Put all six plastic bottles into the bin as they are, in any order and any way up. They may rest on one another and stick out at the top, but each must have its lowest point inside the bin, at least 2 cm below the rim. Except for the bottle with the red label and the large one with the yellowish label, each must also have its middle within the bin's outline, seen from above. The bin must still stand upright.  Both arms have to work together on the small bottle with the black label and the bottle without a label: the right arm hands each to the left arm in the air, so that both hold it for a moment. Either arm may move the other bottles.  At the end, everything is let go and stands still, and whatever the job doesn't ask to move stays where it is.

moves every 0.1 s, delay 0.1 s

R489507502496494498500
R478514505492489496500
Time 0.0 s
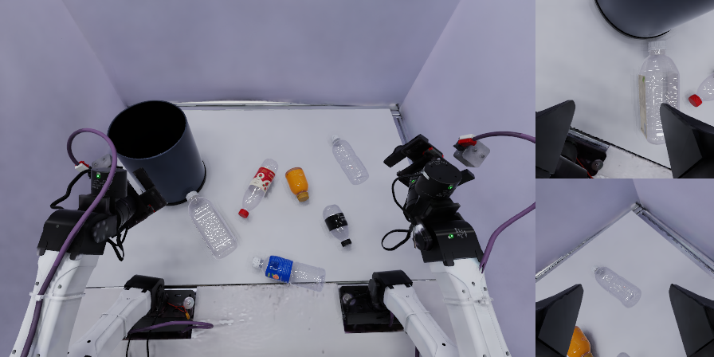C558 R586636349542520589582535454088 L420659326481575563584479550087

R457528505484477492500
R439541505478467488500
R427551497473459484500
R423555489472455482500
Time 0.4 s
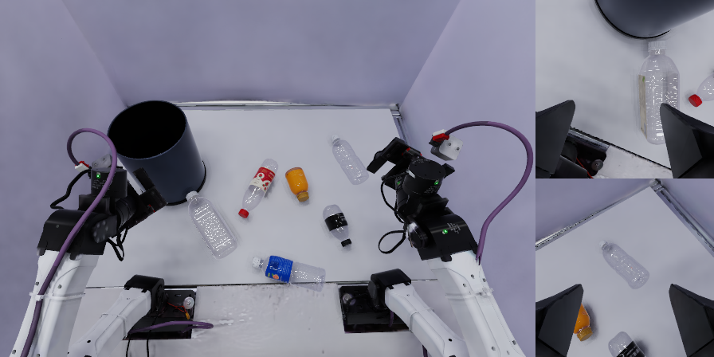C558 R573643350523530593592525469088 L420659326481575563584479550087

R424556476473453480500
R428555467474452479500
R434553456475450478500
R440552448476450478500
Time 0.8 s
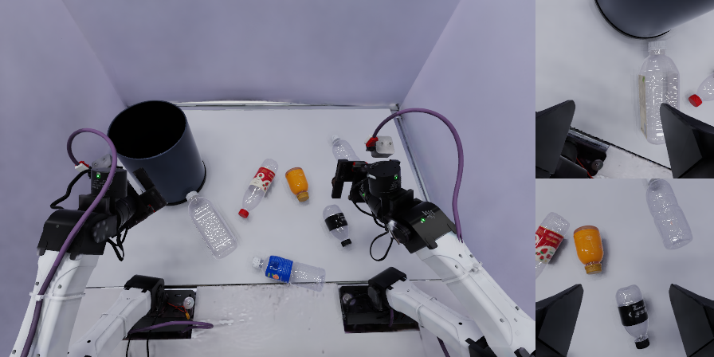C558 R549658344487553584599506512088 L420659326481575563584479550087

R449550440477449477500
R455547434478449478500
R466544428479448478500
R473541424480448478500
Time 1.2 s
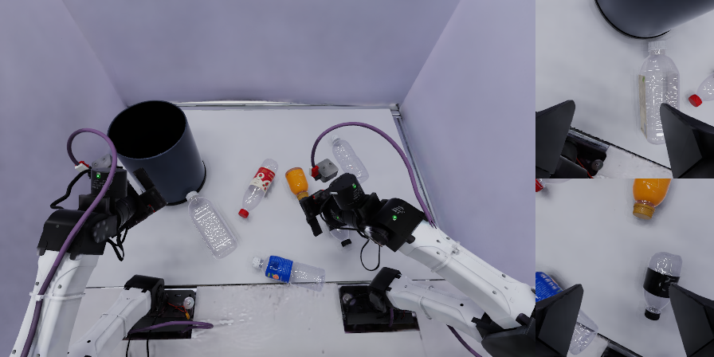C558 R532673327465576555581494559088 L420659326481575563584479550087

R485535426482451480500
R493531429483454481500
R501524444486463484500
R506519455489471486500
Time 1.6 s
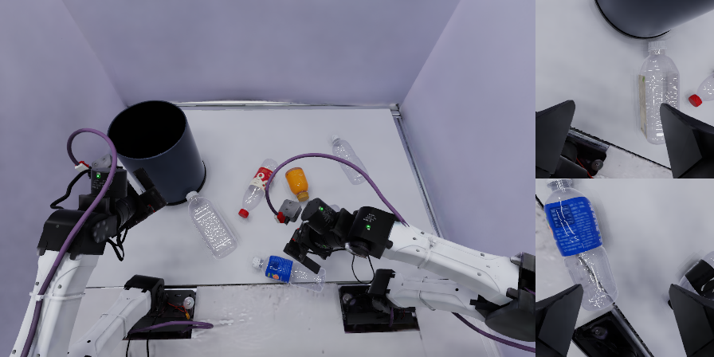C558 R525683307462589523543495590088 L420659326481575563584479550087

R508512472493482491500
R507507484495489494500
R506504492497494497500
R506503495498496497500
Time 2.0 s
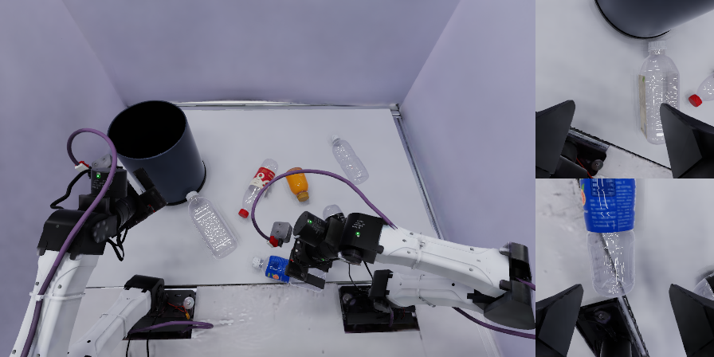C558 R525686299466593510526499596088 L420659326481575563584479550087

R505503496498497498500
R505503496499498498500
R504503496499498498500
R504502497
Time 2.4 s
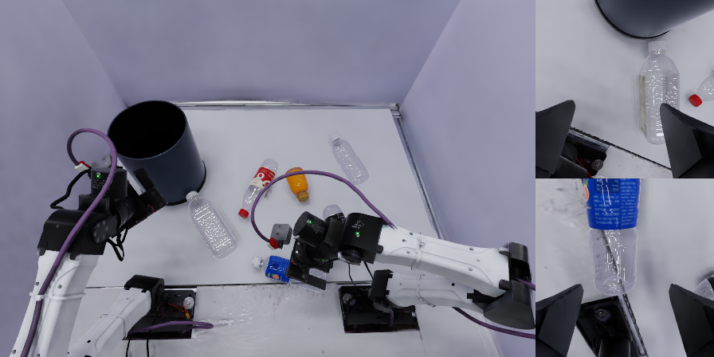C558 R525686298466594509524500597088 L420659326481575563584479550087

R502501498
hold
hold
hold
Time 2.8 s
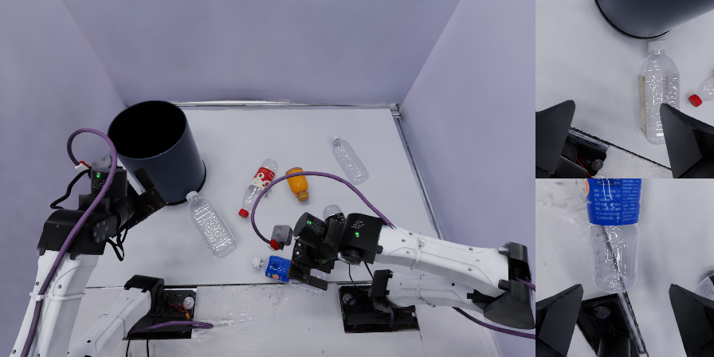C558 R526687298468594508523500597088 L420659326481575563584479550087

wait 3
R498510499
R497522497
R494536493500502501500
R489542491501504502500
R484542496502505504500
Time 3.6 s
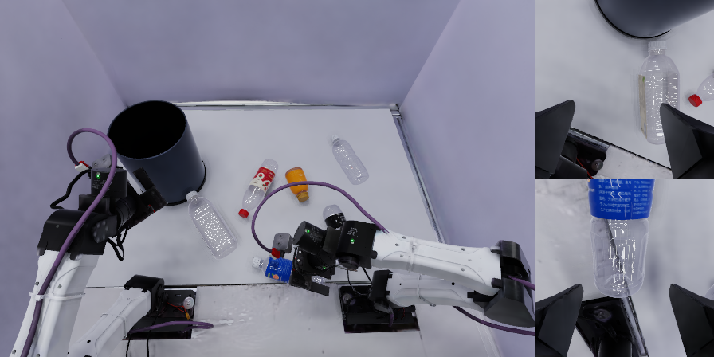C558 R529695294471596505521501598088 L420659326481575563584479550087

R480540502502506505500
R478533509503506507500
R477527511504506508500
R479515510504505508500
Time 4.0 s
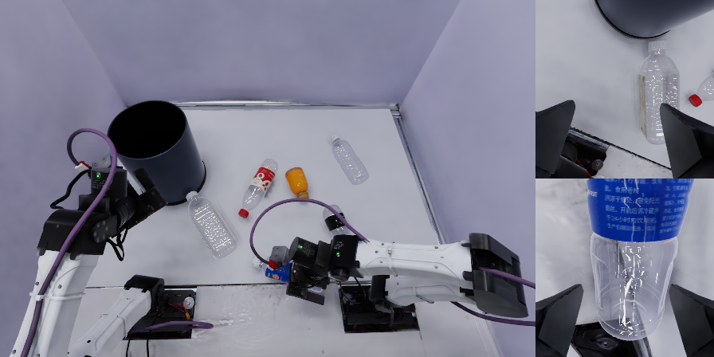C558 R528707292474596504521502598088 L420659326481575563584479550087

R482506509504504507500
R485499508503504506500
R489498507503503504500
R492499506502504503500
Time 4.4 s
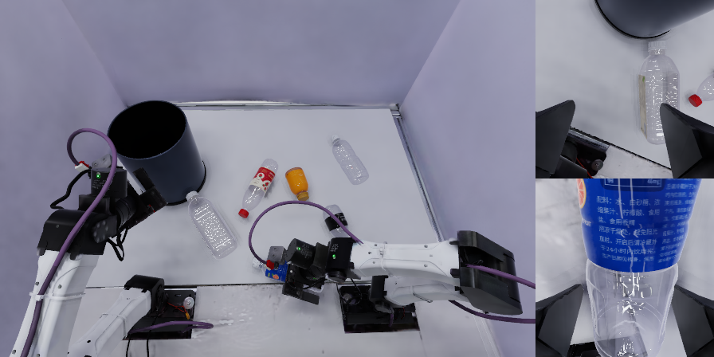C558 R525711293469595505522502597088 L420659326481575563584479550087

R493499506502504502500
R494499505502503502500
R496499504
R497499503
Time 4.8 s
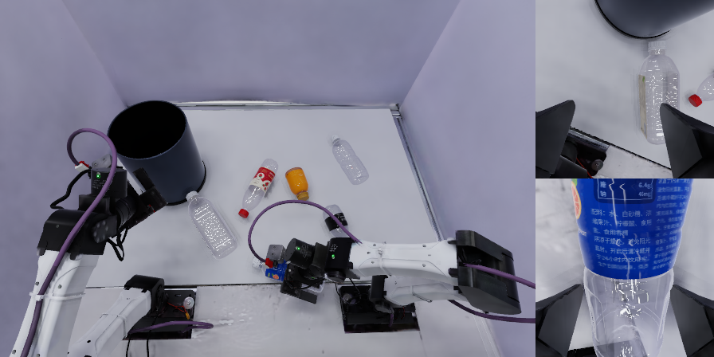C558 R524711294468595507524501597088 L420659326481575563584479550087

R498499501
hold
hold
hold
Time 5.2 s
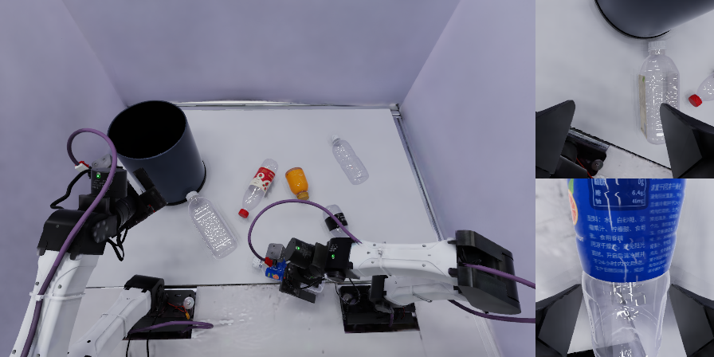C558 R523711294467594508526500597088 L420659326481575563584479550087

R500499500500500500460
R500499500500500500460
R500499500500500500460
R500499500500500500460
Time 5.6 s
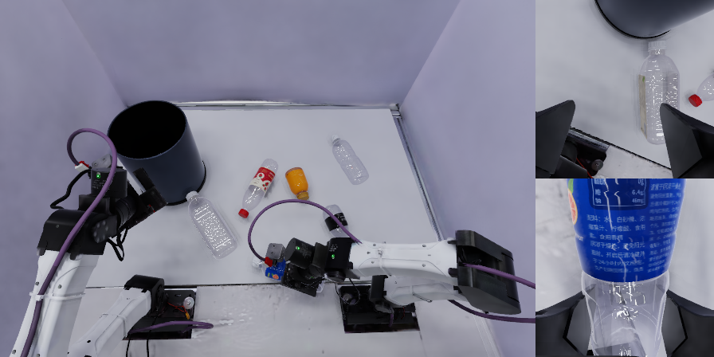C558 R523711294467594509526500597057 L420659326481575563584479550087

R500499500500500500460
R500499500500500500460
R496489502500500502490 L509496504500504497500
R492478504501501503490 L518492509500508494500
R478459512503504511490 L537483516500516487478
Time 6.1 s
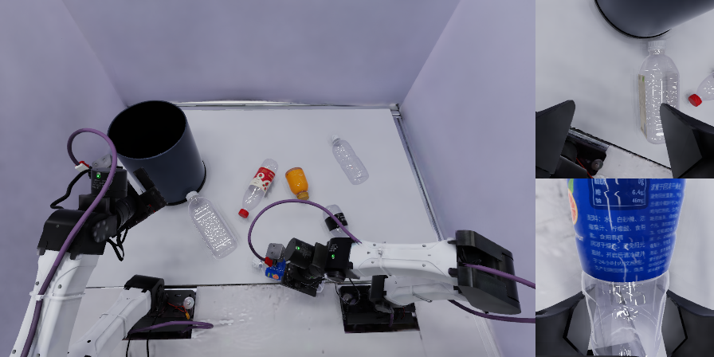C558 R523711294468594509526500597057 L421660326482576563584479549087

R465444519506506518490 L553472523501523481478
R456436531509511524490 L567458526503529476482
R454434540511516527490 L576451525504533473500
R456437551512522529460 L581448521504537471500
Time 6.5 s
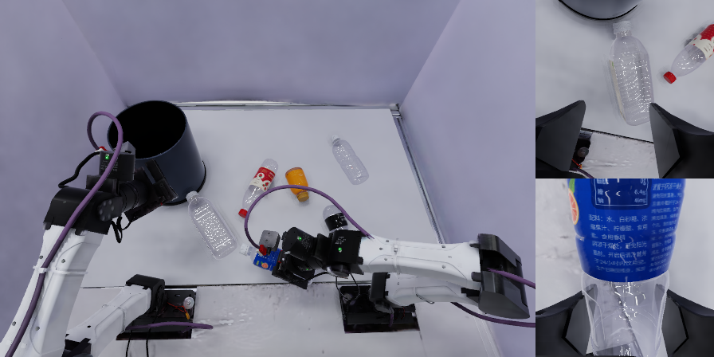C558 R514698298455588514528500596058 L431657331501580561587470538065

R455436559514525532460 L583445516504538470500
R459436561515526533460 L577446510504536471500
R462434560515525534460 L571446505505534472500
R470442550513521530460 L556452501505528477500
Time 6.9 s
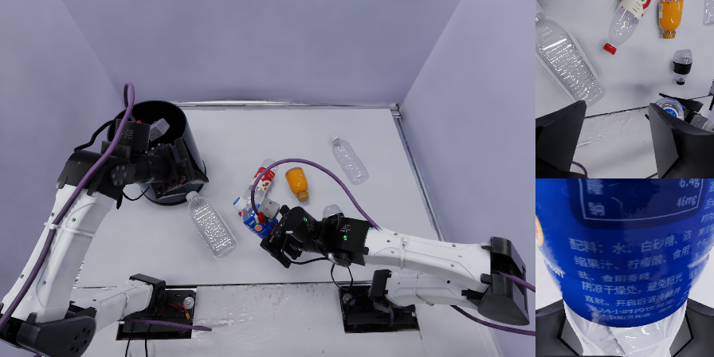C558 R502682313439571536550499586063 L456646338543576549583446511064

R477448542510517525460 L544458499505523481500
R483460529508512519460 L528467498506516486500
R488468520506507514460 L517474497507511490500
R491477513505504510460 L510479498507507493500
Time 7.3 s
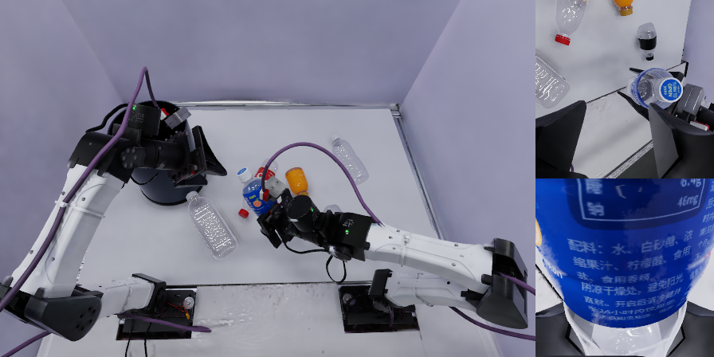C558 R497673323434556550562503578054 L467639338562568539575433498064

R493482510504503507490 L507481499508506495500
R494483510503503506490 L506482500508505496500
R495484509503503506490 L505482500508505496500
R495485508503502506490 L504483501507504497500
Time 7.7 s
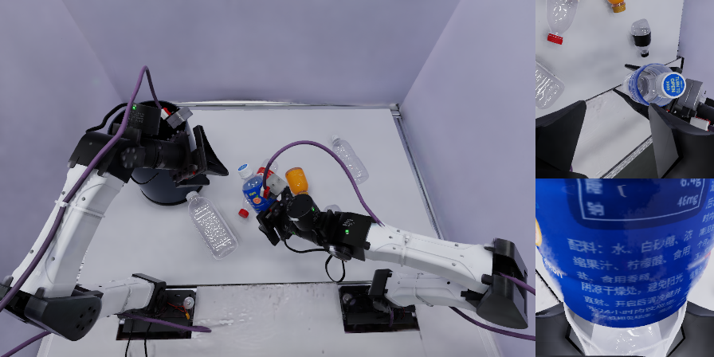C558 R496672324434554552563504577054 L468639337564567537573432496064

R496489506502501504490 L503486500506503497500
R498494503 L501492500503501499500
R499496501 L500498499
hold
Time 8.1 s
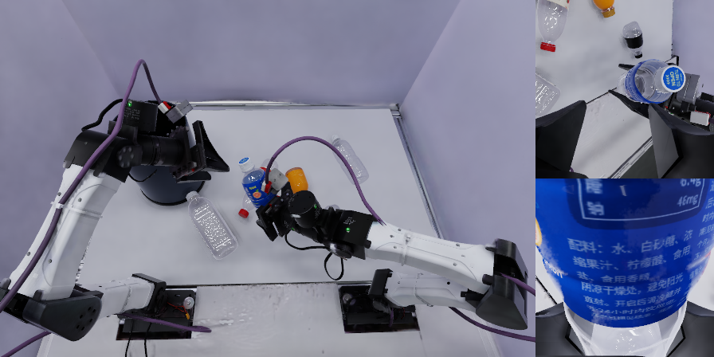C558 R495668326432550554565505576054 L470634338568562539571430489064

R501502498
R501502498
R501502499
R501502499
R501502499
R501502499
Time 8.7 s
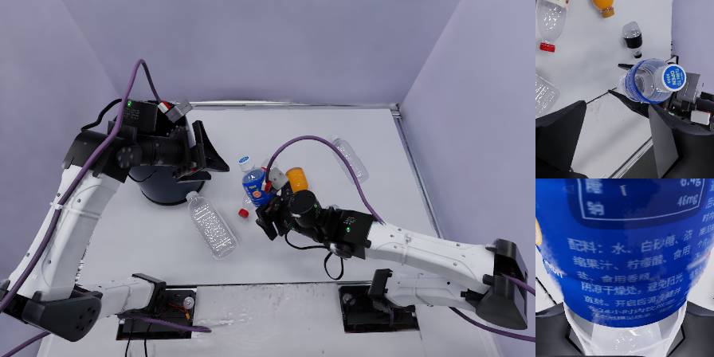C558 R495667326432549554565505576054 L470634338568562539570430489064

R501502499 L499502500
R501502499 L499502500
R501502499 L499502500
R500502498 L499502500
R500502498
R501502499
R501502499
R501502499
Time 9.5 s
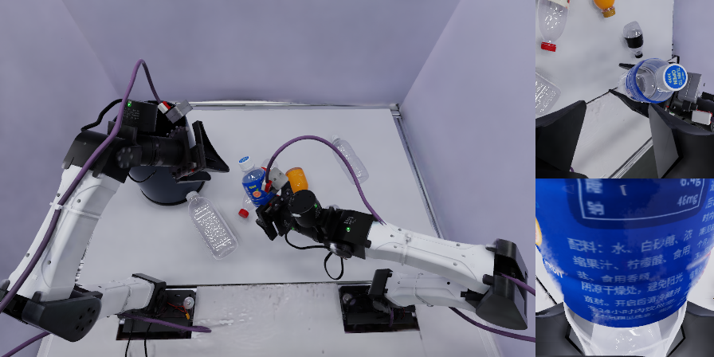C558 R495667326432549554565505576054 L470634338568562539571430489064

R501502499
L506494499503502501500
L512488498506504502500
L521482497511506504500
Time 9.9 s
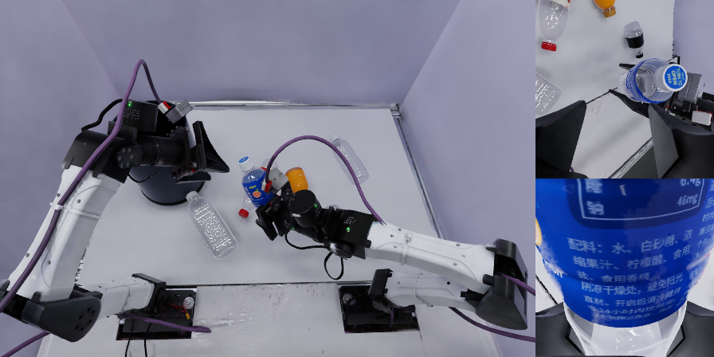C558 R495667326432549554564506576054 L470634338567563539571431489064

L526480499513507505500
L529486504513506506500
L530491511512504506500
L527505519509501505500
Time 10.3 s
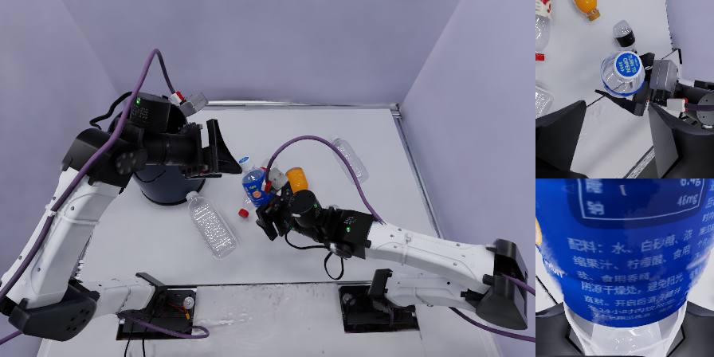C558 R495668326432550554565506576054 L479626333569560540571436473064

L525513525506499503500
L521516526505498502500
L519518525503497501500
L514518520
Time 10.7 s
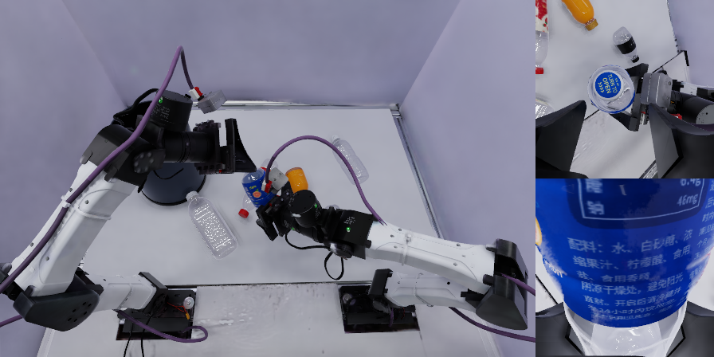C558 R495668326432550554565506576054 L485627336568560542573440467064

L510517515
L506514513
L505513511
L505514509
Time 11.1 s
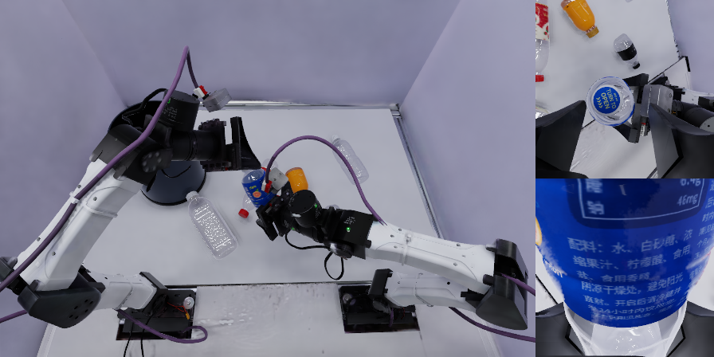C558 R495668326432550554565506576054 L487628338568559544573440467064

L505514509
L504513508
L503508505
L501502502
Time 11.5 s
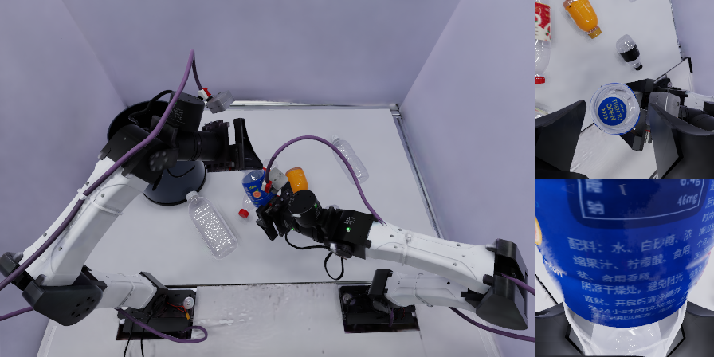C558 R495668326432550554565506576054 L488631340567560544574441468064

hold
L499498499
hold
hold
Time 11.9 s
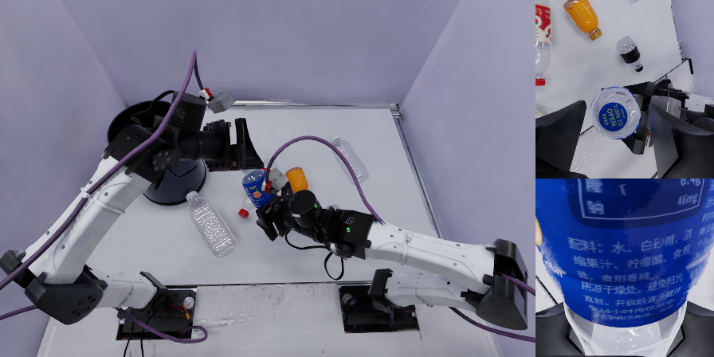C558 R495668326432550554565505576054 L489632341567560544574441468064

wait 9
L499499499500501500460
L500500499500501500460
L500500499499501500460
L501500498499501499471
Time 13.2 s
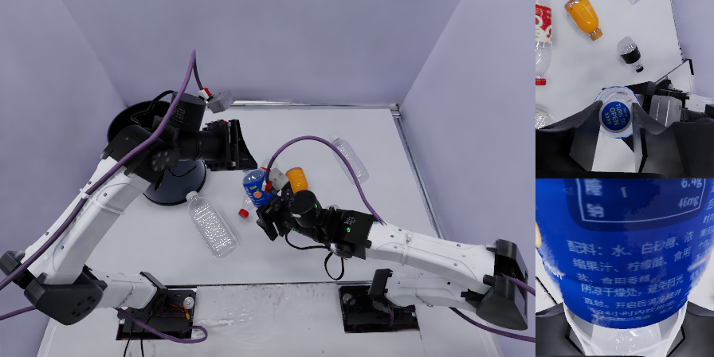C558 R495668326432550554565505576054 L488631341567560544574441468029

L501500498499501499472
L502500498499501499472
L501500498
L501500498
L501500498
L501500498
L501500498
L501500498
L501500498
L501500498
L501500498
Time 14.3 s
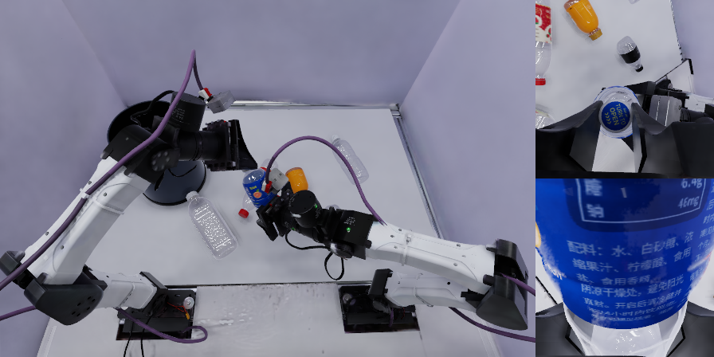C558 R495668326432550554565505576054 L488632341567560544574441468028

L501500499
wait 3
R499499500500500500534
R499499500500500501534
R499499500500500501532
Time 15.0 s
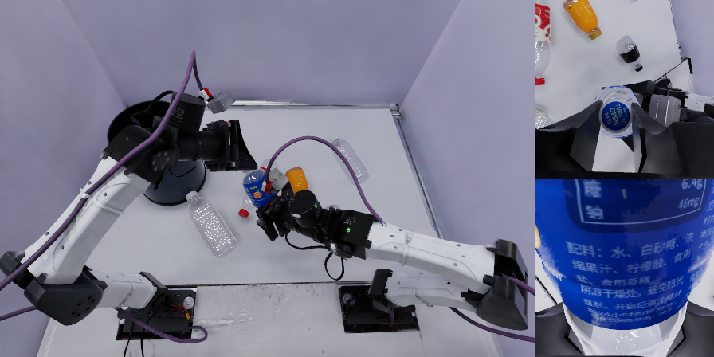C558 R495668326432550554565505576055 L488632341567560544574440468028

hold
L498499503
L498500503502498502490
L498499504502498502490
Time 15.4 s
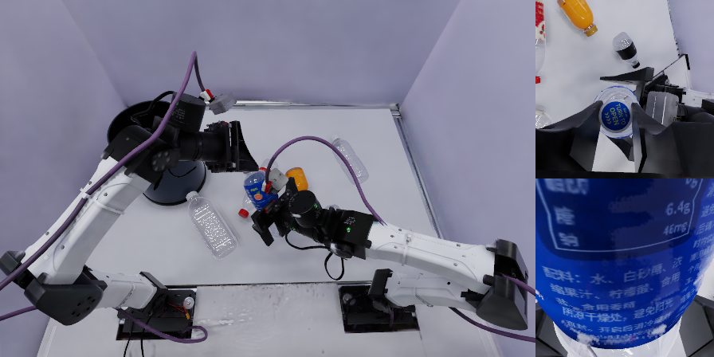C558 R495668326432550554565505576087 L489632340569560541572439467028

R507506493498499499500 L498500504502498502490
R514512486496497497500 L497499504502498501490
R526520475494495495500 L498499504502498501490
R535524468491493493500 L498499504
R544527462489491491500 L499499503
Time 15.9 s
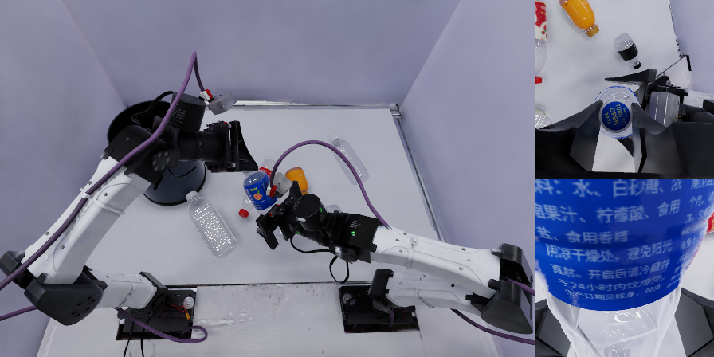C558 R499670323432551552563506577087 L489632340568560542573440468028

R549529459486490489500 L499498502
R561523473486496488500 L494492509508499500490
R572517489486502487500 L488485516515499500490
R577505516488513486500 L476470528530497501490
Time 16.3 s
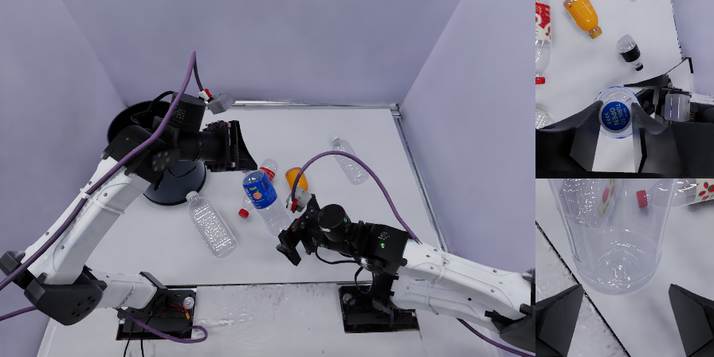C558 R513673315431558544560511579087 L488632341567560544574441468028

R575497530490519485500 L464458539543496503490
R569484538492523487500 L452448544553493507490
R563475542494523490500 L446441546558491511490
R565473539496524492500 L441436542559487516490
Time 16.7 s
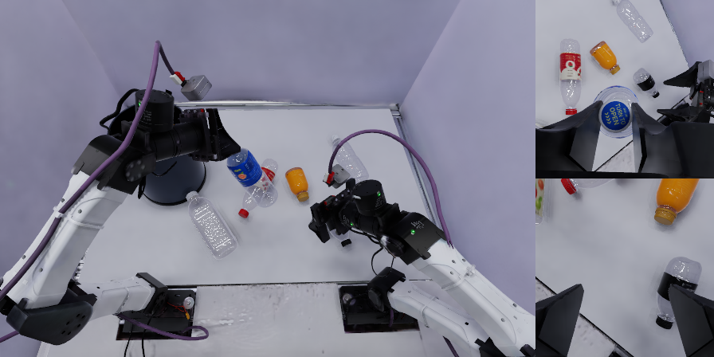C558 R533671326448565556578509562087 L479623347564545562576452456028

R567471537497524493500 L438434537559484519490
R570471530497524494500 L431438529556479524490
R573469526497524494500 L425442523553475527490
R569472517497521495500 L426466520541473530490
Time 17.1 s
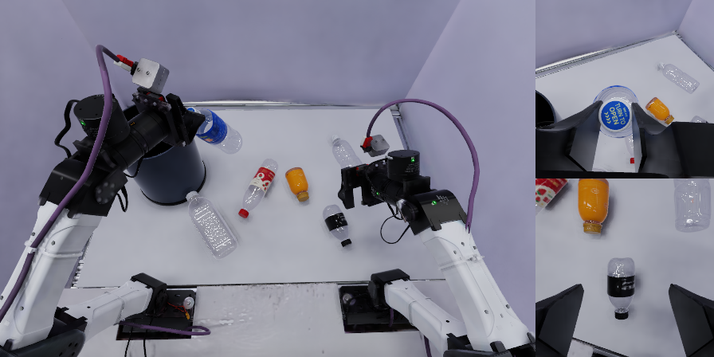C558 R558661343476568569596504529087 L458604357547509588588494453028

R565475511497519496500 L428488520530472531490
R548483502497513497500 L445507519517477527490
R536487498497509498500 L459516518509481522490
R516491495497503499500 L477510513505489515490
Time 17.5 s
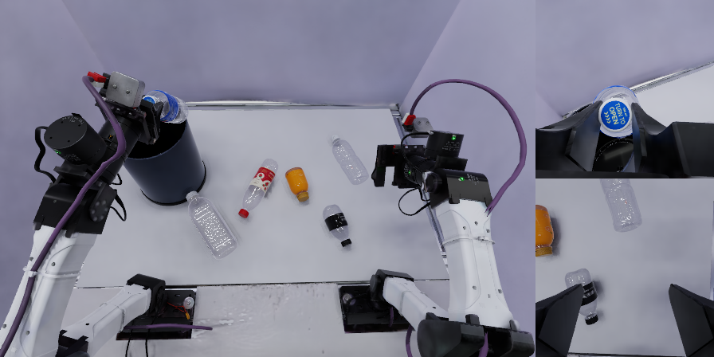C558 R579654349497569572600500504087 L438601360524493597594527478028

R505494495 L487503509505494509490
R499497495497498500500 L492497505505496505490
R498497495498497500500 L494496505504497503490
R498497495498498500500 L496498505503498502490
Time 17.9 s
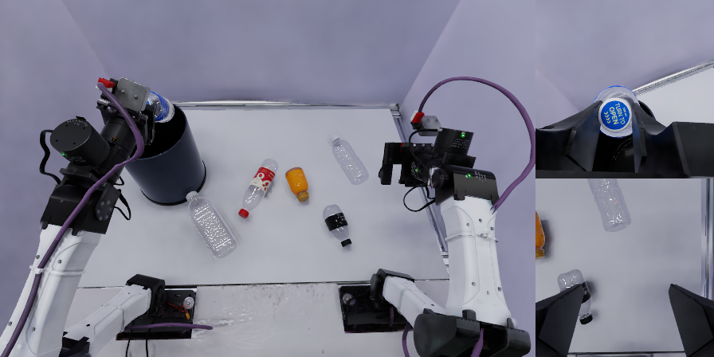C558 R582653349499570571600500501087 L434603362519493598592536485028

R498496496 L497500505502499502490
R499497496 L498501505
R499498497 L499502504
R499501498 L500502503
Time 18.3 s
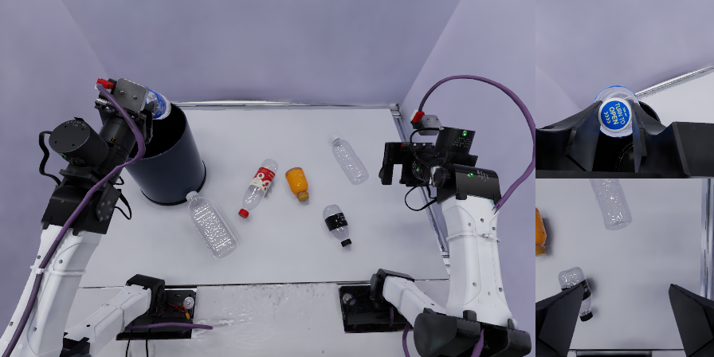C558 R582652349499571571600499503087 L433602362518491598592537487028

L501502503
L501503502
L501503502
L501502500
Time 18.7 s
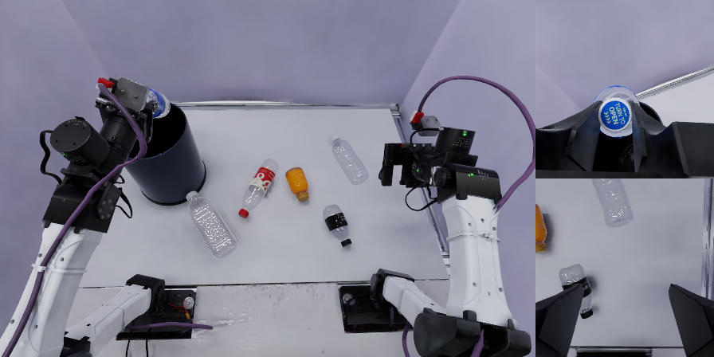C558 R582653348498571570600500503087 L433602363517490598592538488028

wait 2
L496508508495498496490
L493516516491497491490
L487532527483493485490
L483542532478491480490
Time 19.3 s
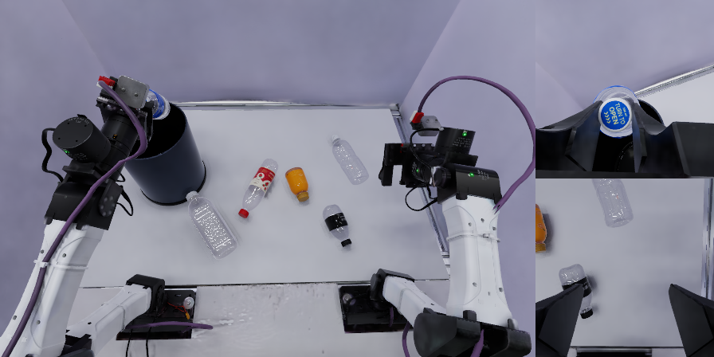C558 R582653348498571570600500503087 L432605366515494599593535488028

L483548533476491478490
L483546530477490478490
L485540524480490479490
L487536523482491481490
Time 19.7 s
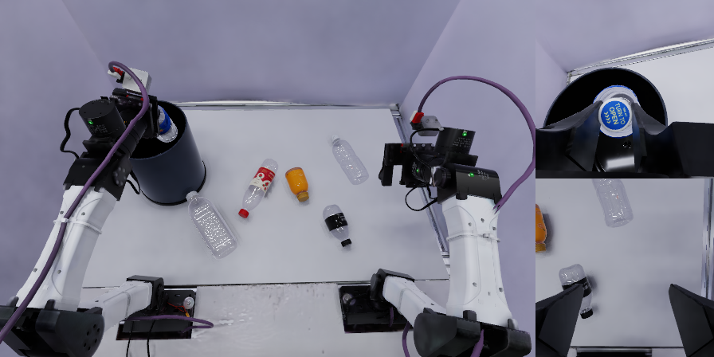C558 R582653348498571570600500503087 L426625378505519598598517491028

L489536522483492483490
L490537522484493485490
L495534520486495488490
L498530519488497490490
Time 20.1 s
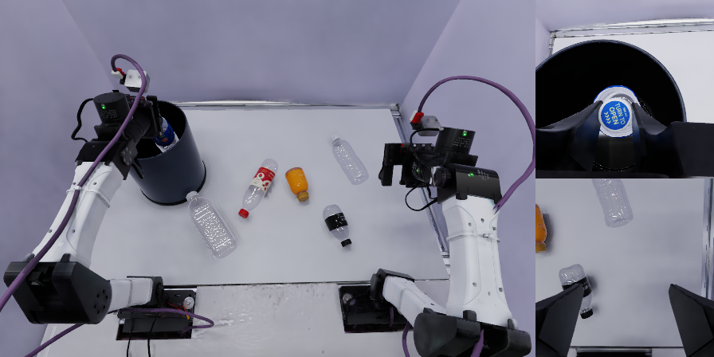C558 R582653348498571570600500503087 L420642386499538592600503499028

L502525518490499492490
L505522518492501494490
L508519517493503497490
L512517516494505499490
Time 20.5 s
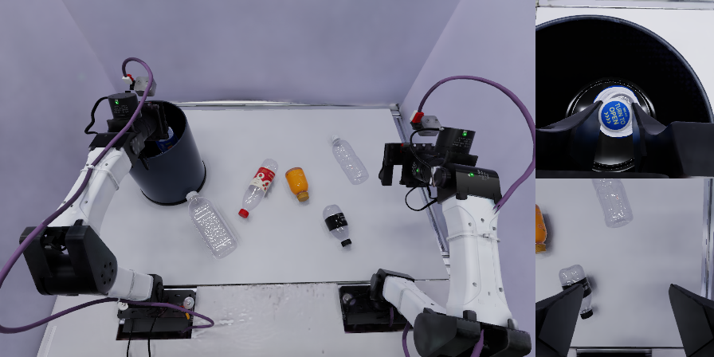C558 R582652348498571570600500503087 L420656391499551586600499501028

L514512514496506500490
L516508513498508502490
L514498510500507502490
L512492507501506501490
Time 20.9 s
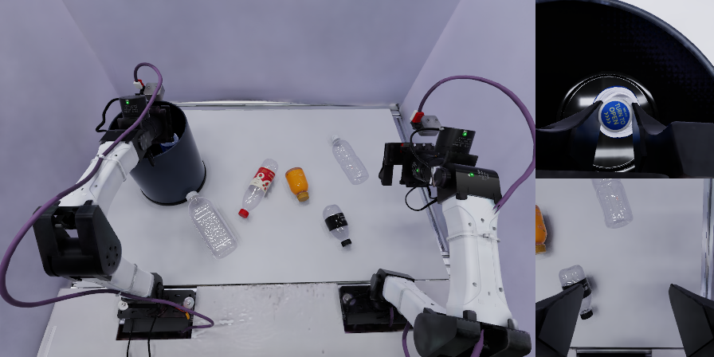C558 R582652348498571570600500503087 L421664394501556583600500499028

L509492505501504500490
L508492504501503499490
L508492504501503499490
L508492504501503499490
L507492504501503499490
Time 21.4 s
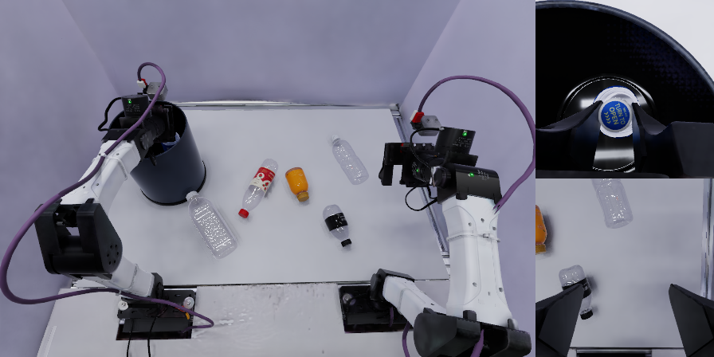C558 R582652348498571570600500503087 L422664395502556583600501497028

L506492502
L503494500
L501497499
L500500498
